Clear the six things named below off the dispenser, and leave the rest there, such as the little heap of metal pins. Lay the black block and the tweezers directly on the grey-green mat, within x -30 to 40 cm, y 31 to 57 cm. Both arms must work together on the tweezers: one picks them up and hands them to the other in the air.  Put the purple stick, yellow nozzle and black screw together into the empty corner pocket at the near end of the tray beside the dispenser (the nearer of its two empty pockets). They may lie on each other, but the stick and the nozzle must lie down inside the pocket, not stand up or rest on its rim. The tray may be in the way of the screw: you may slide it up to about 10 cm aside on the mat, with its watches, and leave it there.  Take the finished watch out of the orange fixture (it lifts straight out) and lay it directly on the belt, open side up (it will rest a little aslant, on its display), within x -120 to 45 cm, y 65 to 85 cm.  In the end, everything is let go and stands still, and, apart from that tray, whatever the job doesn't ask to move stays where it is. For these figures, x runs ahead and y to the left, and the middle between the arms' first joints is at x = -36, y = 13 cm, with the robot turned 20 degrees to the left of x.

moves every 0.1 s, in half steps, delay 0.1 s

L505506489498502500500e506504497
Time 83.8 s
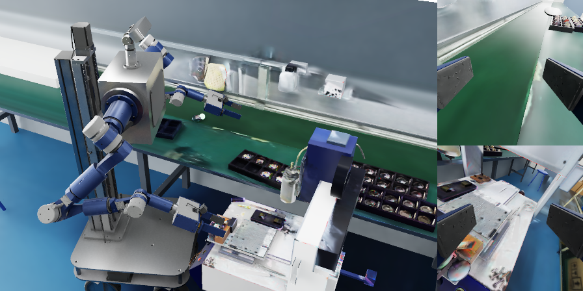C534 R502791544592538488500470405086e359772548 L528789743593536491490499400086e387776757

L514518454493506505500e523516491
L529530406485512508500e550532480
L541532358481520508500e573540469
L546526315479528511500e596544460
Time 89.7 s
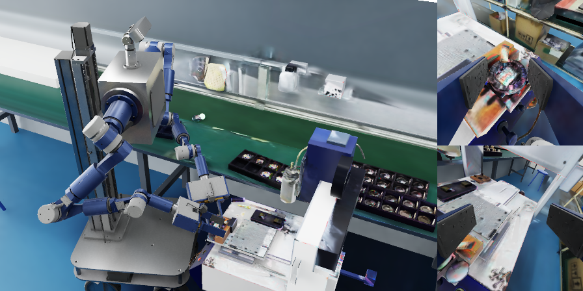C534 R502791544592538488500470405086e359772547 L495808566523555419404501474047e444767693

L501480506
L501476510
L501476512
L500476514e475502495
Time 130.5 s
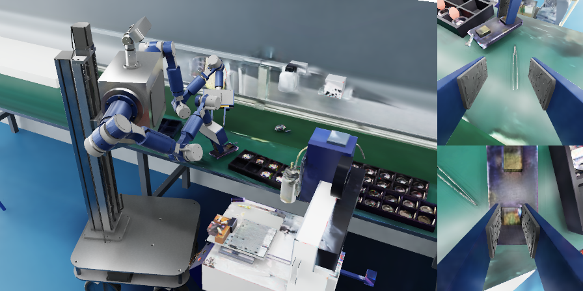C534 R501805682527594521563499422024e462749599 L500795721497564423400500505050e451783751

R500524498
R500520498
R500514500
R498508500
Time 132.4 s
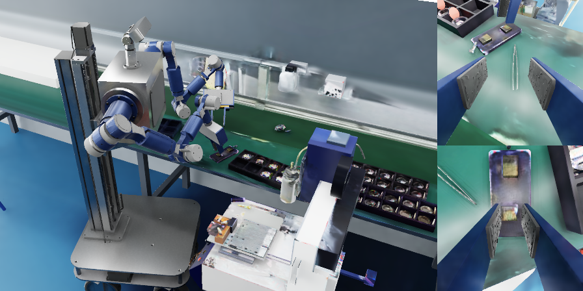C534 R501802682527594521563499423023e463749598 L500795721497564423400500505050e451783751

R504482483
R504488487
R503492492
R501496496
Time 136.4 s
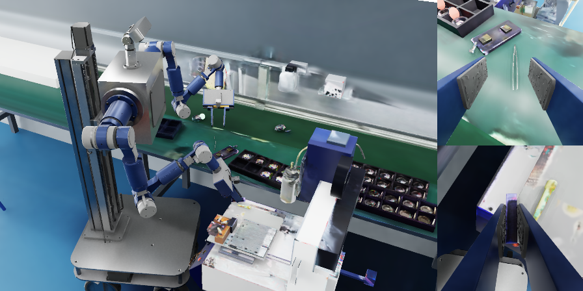C534 R520817612551586501503500400012e426782578 L500795721497564423400500505050e451783751

R500494500
R500490500
R496482500
R494476501
R492474501
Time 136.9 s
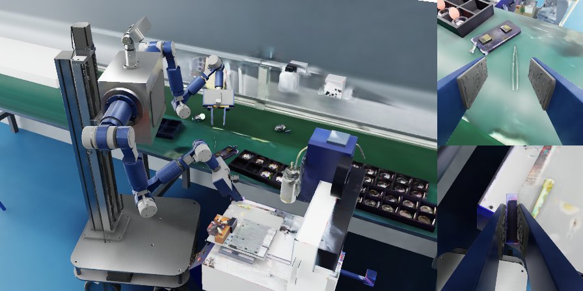C534 R519815612550587501503500400012e427782579 L500795721497564423400500505050e451783751

R492474501
R492474499
R492474499
R494480501
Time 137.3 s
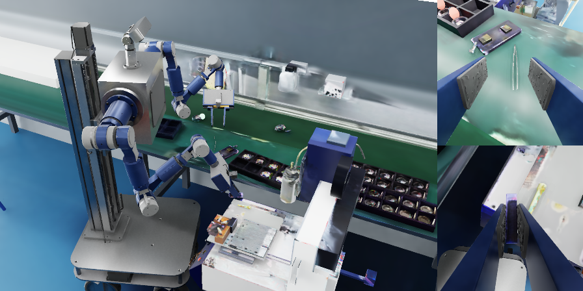C534 R517809612550587501503500400012e428782580 L500795721497564423400500505050e451783751

R496486500
R498492500
hold
hold
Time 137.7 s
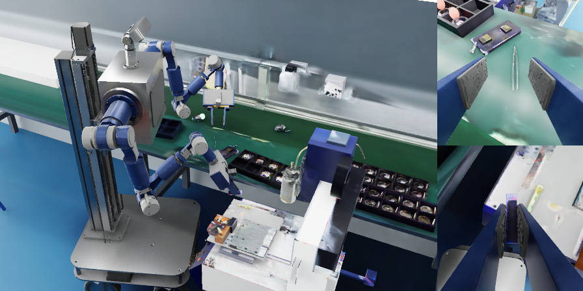C534 R517807612550587501503500400012e429781580 L500795721497564423400500505050e451783751

hold
R504498514e506498501
R514490549506496499490e525490505
R524480594512490499490e547480508
R526472628514486498490e568466514
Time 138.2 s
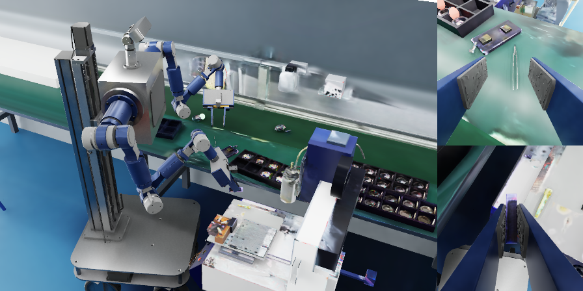C534 R519805622550586506506504400012e435778582 L500795721497564423400500505050e451783751

R520466645512484499490e583454518
R512468646506484501490e591440521
R504476630500488502490e592428523
R501484605496492500490e585422520
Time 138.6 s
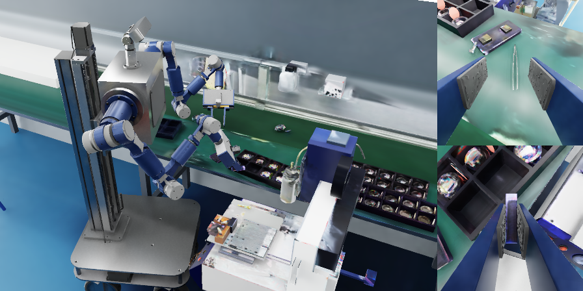C534 R522800652548586516516510402012e451767585 L500795721497564423400500505050e451783751

R505494572492498499490e575420519
R511500541488504498490e563422518
R516500518487506496490e549430518
R519498504490506497490e534446514
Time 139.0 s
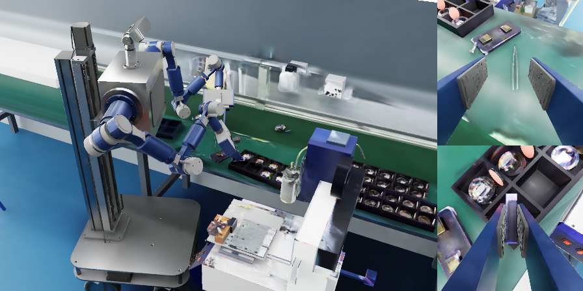C534 R524800662549587509514502401011e464753589 L500795721497564423400500505050e451783751

R514498498494504497490e519468508
R506500499e506488503
hold
hold
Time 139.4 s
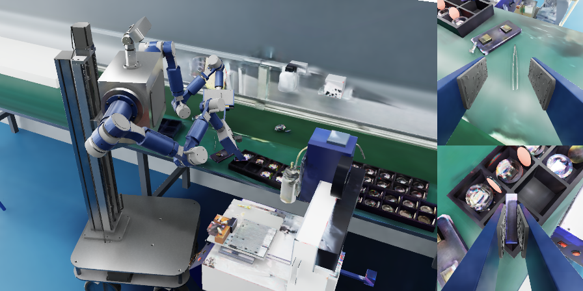C534 R525800662551586506512499401012e468747590 L500795721497564423400500505050e451783751

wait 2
R498504502
R496510502
R494518503
R494526503
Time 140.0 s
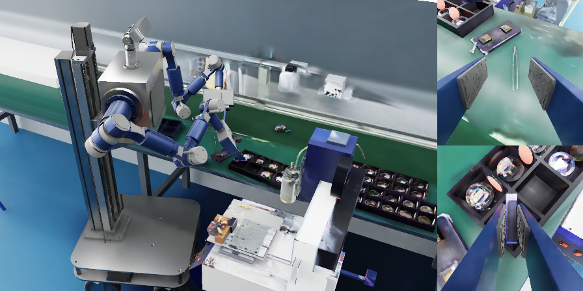C534 R525802662551586506512499401012e467748590 L500795721497564423400500505050e451783751

R498528502
R500528500
R500526500
R498524500
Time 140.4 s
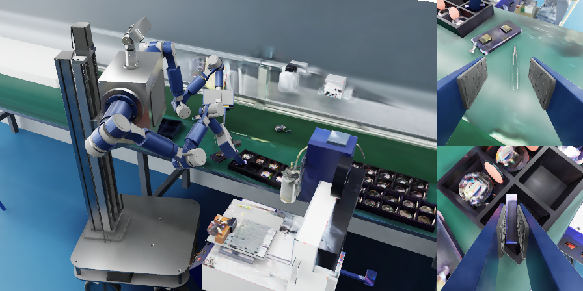C534 R525807663551586506512500401012e466750590 L500795721497564423400500505050e451783751

R500516500
R500510498
R500504500500500500514
R500500500500500500508
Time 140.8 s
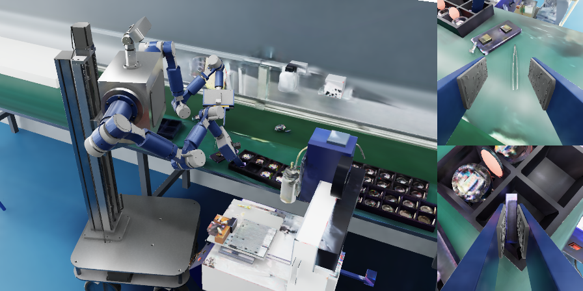C534 R524810663551586506512500401018e465751590 L500795721497564423400500505050e451783751

hold
hold
hold
hold
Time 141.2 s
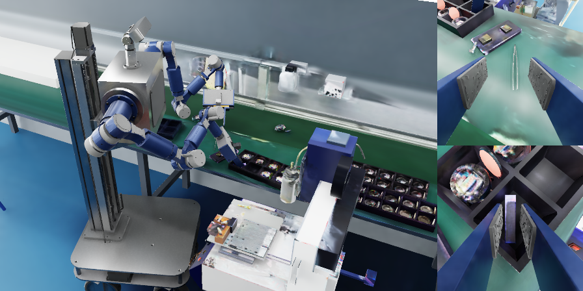C534 R525809663551586506512500401020e466751590 L500795721497564423400500505050e451783751

hold
R500496500
R500490500
R500482500
R500476500
R500474500
R500474500
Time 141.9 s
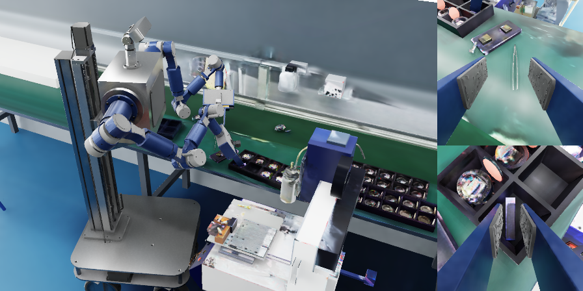C534 R524806662551586506512499401020e466750590 L500795721497564423400500505050e451783751

R500474500
R500476500
R502482500500500500507
R502486500500500500507
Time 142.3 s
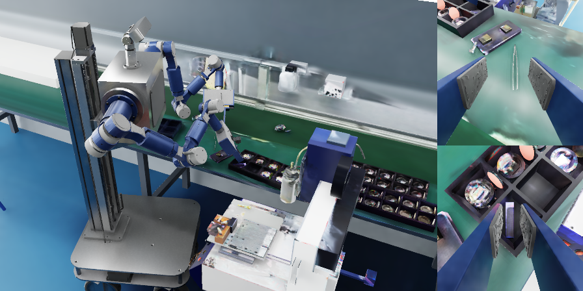C534 R524801662551586506512499401024e467748590 L500795721497564423400500505050e451783751

R500492500
hold
hold
hold
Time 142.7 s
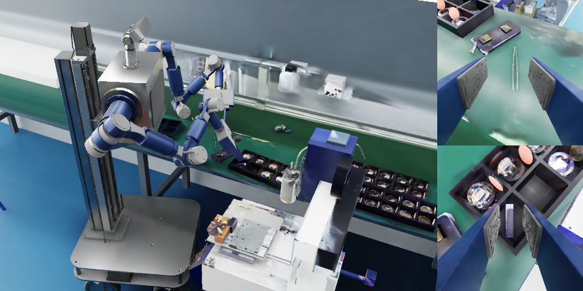C534 R524800662551586506512499401026e467749590 L500795721497564423400500505050e451783751

R500498500502500500500e494508501
R501494494508504501500e480530498
R509492475512512501500e459558495
R520496437514524498500e439578493
R526510388512536499500e420588490
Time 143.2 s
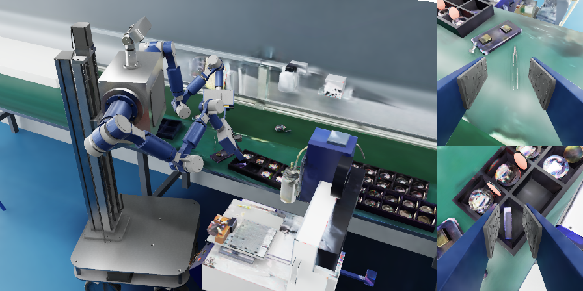C534 R527797657552585508504508400026e459758589 L500795721497564423400500505050e451783751

R522532332504546500500e406588488
R502550292494552503500e400578488
R477560283489552507500e406562491
R461554311487544510500e423544493
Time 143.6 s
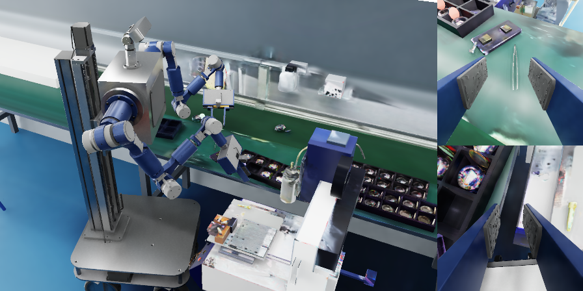C534 R529804623552585492474507404026e444772588 L500795721497564423400500505050e451783751

R465536377489526507500e451526496
R482514450494510503500e480510498
R495504489
R500500496
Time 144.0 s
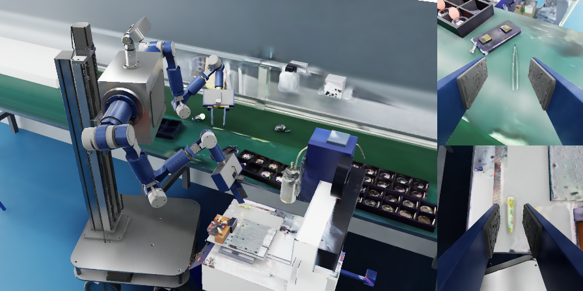C534 R524810602546586479458500409026e434777587 L500795721497564423400500505050e451783751

R500500496
R500500496
R500500496
hold
R500506498
R500510500
R504516501
R506522501
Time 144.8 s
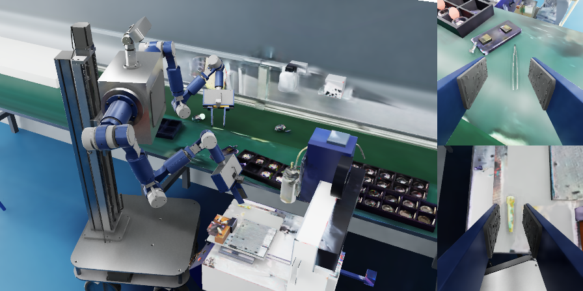C534 R524811602546586479458500409026e434778587 L500795721497564423400500505050e451783751

R508524499
R507524495
R507520495
R508518497
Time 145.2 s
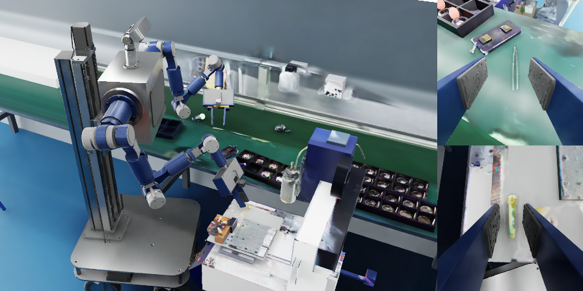C534 R526816602546586478458500409026e433778586 L500795721497564423400500505050e451783751

R506512497
R502506498
R500502498500500500473
R502500500500500500473
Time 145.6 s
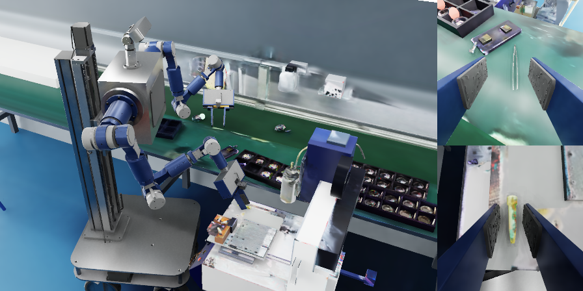C534 R527818602547586479459500409009e433778585 L500795721497564423400500505050e451783751

R500502500500500500492
R500500500500500500492
R500500498500500500492
R500496500
R498490500
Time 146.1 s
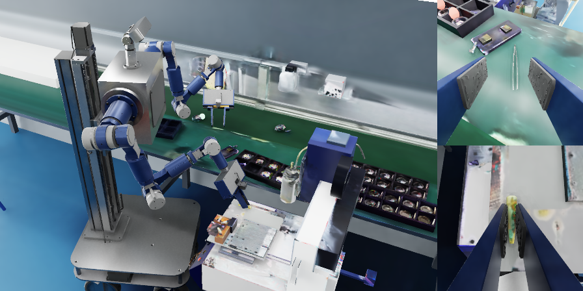C534 R527818602547586479458500409009e433778585 L500795721497564423400500505050e451783751

R496482502
R494476503
R494474503
R495474505
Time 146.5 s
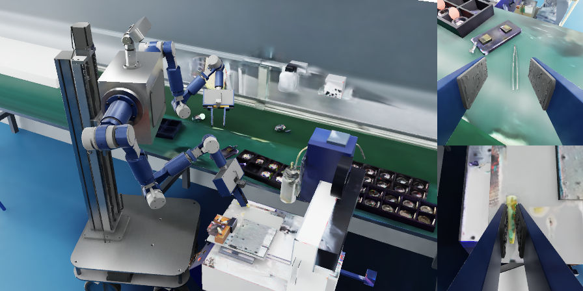C534 R525814602546586478458500409009e434778586 L500795721497564423400500505050e451783751

R493474505
R492472503
R494478503
R496486502
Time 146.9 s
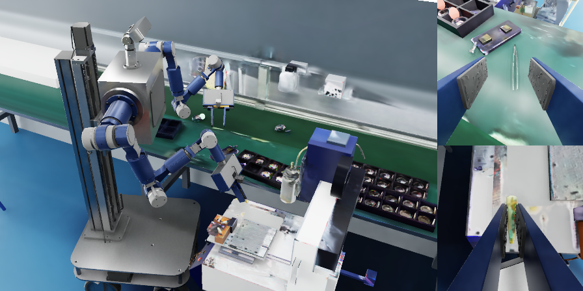C534 R523809602546586478458500409009e435777587 L500795721497564423400500505050e451783751

R498494502
hold
hold
hold
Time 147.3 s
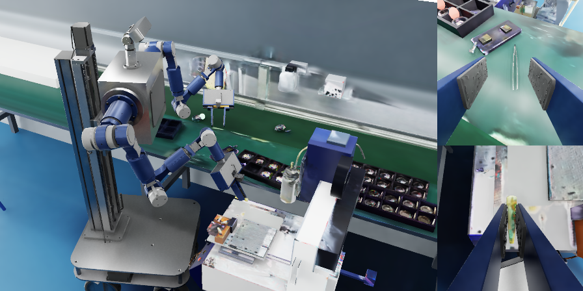C534 R523808603546586478458500409009e437776588 L500795721497564423400500505050e451783751

R509494525502494500492e510494501
R525480588508478497492e535482504
R534464657511462495492e561466505
R526456696509450493492e582448508
R506460697503448496492e588434509
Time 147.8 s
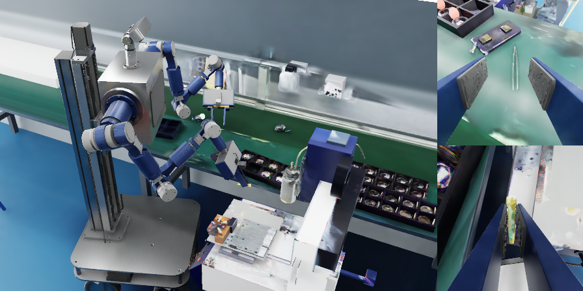C534 R528802632552586496482506402009e446769589 L500795721497564423400500505050e451783751

R488474665496452500492e586424511
R480490617490462501492e574426511
R485500570488474501492e556436509
R492502533490486501492e533458506
